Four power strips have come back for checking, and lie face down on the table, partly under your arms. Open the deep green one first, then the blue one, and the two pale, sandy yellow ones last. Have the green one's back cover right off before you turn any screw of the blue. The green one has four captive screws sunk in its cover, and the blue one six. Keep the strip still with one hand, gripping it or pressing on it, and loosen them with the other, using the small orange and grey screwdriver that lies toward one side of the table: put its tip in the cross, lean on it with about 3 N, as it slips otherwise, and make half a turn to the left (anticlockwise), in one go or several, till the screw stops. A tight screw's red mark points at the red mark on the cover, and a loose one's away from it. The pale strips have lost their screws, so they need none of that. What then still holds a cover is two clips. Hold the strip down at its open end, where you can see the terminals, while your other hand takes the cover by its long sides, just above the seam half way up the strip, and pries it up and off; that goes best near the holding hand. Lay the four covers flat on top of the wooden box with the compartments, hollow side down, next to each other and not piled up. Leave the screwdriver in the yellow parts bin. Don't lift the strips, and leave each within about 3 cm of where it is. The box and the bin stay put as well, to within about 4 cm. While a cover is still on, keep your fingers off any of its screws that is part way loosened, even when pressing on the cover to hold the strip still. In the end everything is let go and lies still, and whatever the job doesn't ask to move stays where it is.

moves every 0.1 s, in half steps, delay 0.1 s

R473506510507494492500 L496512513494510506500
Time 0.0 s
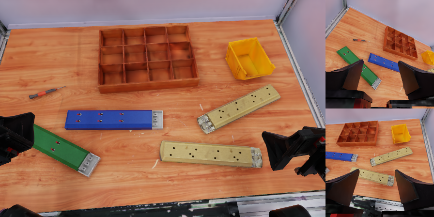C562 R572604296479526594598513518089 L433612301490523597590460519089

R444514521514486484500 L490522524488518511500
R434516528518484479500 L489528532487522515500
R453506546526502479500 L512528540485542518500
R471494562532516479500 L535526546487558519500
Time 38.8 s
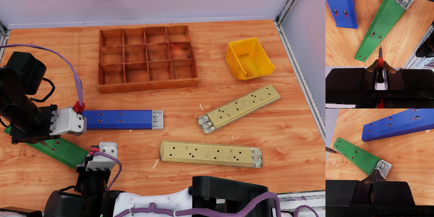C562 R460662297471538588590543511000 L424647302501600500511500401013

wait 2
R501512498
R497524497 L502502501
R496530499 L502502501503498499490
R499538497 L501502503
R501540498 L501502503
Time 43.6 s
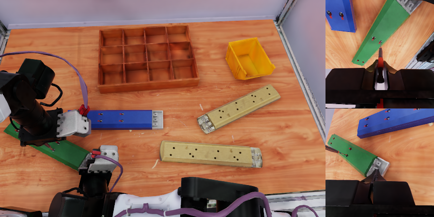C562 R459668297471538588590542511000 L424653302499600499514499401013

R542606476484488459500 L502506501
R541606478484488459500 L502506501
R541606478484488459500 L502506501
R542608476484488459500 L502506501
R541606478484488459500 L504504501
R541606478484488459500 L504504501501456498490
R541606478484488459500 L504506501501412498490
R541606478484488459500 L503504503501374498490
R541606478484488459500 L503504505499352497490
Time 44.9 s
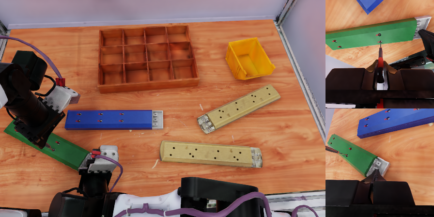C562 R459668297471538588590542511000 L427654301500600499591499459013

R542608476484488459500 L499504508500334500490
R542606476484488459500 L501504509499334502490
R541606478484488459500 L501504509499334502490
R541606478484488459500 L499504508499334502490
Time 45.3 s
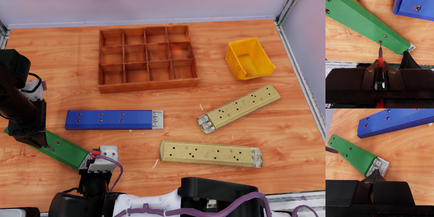C562 R459668297471538588590542511000 L430653303501600498590499544013

R541606478484488459500 L497504508499334502490
R541606478484488459500 L498504506499332502490
R542606476484488459500 L496504505499334502490
R541606478484488459500 L496504505499332502490
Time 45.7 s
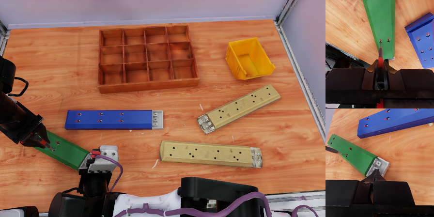C562 R459668297471538588590542511000 L431654306502600500534500594013

R541606478484488459500 L496504505497332501490
R541608478484488459500 L494504504497332501490
R542608476484488459500 L495504503496368501490
R541606478484488459500 L493504502496404501490
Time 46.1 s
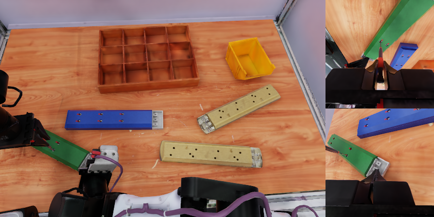C562 R459668297472538588590542511000 L429653308501600501470500595013

R541606478484488459500 L493472502496442501490
R541606478484488459500 L493438502497466501490
R541606478484488461500 L492440504499528502490
R541606478484488461500 L493448502501582503490
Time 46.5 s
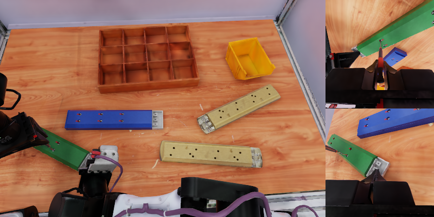C562 R459668297472538588590542511000 L428648310502600502455499589013

R542606476484488459500 L496476492497628503490
R541606478484488459500 L496492486492652504490
R541606478484488459500 L495490490497666503490
R542606476484488459500 L494486494501672503490
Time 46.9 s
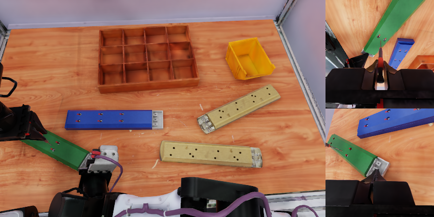C562 R459668297472538588590542511000 L430648309502600499508501600013

R541606478484488459500 L493486496501676503490
R541606478484488459500 L492486499503678503490
R541606478484488461500 L491488501503676503490
R542606476484488461500 L489488503504676501490
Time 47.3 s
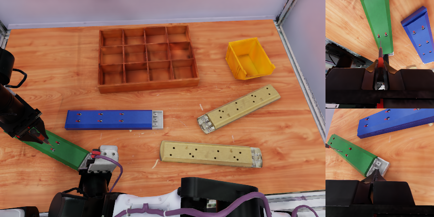C562 R459668297472538588590542511000 L432648304502600498584499555013

R542606476484488459500 L487486506504674501490
R541606478484488459500 L486486510504674501490
R541606478484488459500 L485488512504674501490
R542606476484488461500 L487488513504674501490
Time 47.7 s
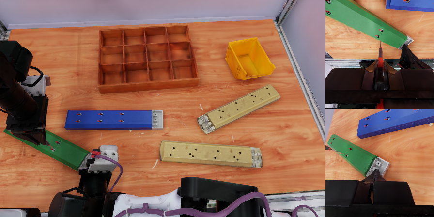C562 R459668297472538588590542511000 L431647301502600497599498487013

R541606478484488461500 L487488513504674501490
R541606478484488459500 L489488509504674499490
R541606478484488459500 L489488503504676499490
R541606478484488459500 L489488501503676499490
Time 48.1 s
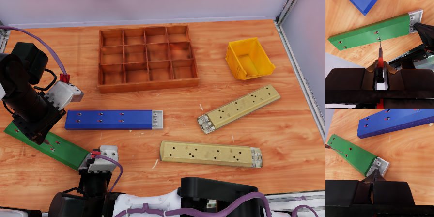C562 R459668297472538588590542511000 L426647302500600499552499414013

R541606478484488461500 L499492516504630501490
R541606478484488461500 L506496527504584501490
R541606478484488459500 L511502531504544501490
R541606478484488459500 L511504531504524501490
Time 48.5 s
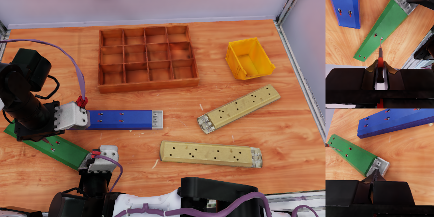C562 R459668297472538588590542511000 L425647304500600500514500401013

R541606478484488459500 L511504531504514501490
R541606478484488459500 L508500528504510501490
R541606478484488461500 L503502522504506499490
R541606478484488461500 L501504517504506499490
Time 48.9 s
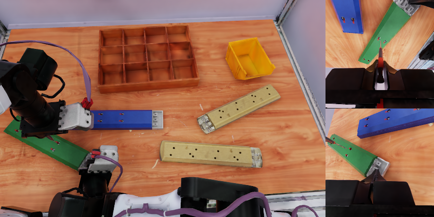C562 R459668297472538588590542511000 L427649307500600501509501400013

R541606478484488459500 L499500515504504499490
R541606478484488459500 L501506509
R541606478484488459500 L501510504
R541606478484488461500 L499508504
